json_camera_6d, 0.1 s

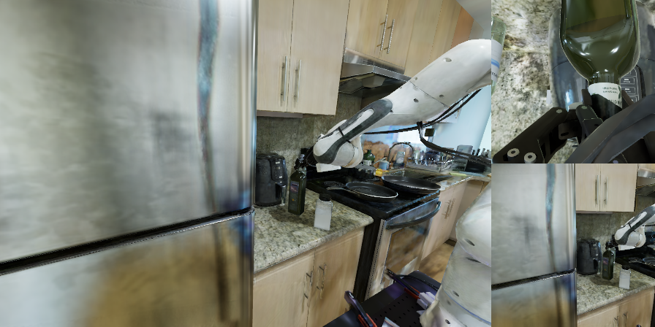R 292 21 850, -33 50 80, -90 8 -42, 30. Camera 484, 0 -98 -21
{"arm": {"position": [0.292, 0.021, 0.850], "rotation": [0.274, 0.860, -0.429, -0.905, 0.080, -0.419], "gripper": 0.030}}

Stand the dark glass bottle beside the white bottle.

{"arm": {"position": [0.273, 0.019, 0.803], "rotation": [0.309, 0.869, -0.386, -0.872, 0.098, -0.479], "gripper": 0.000}}
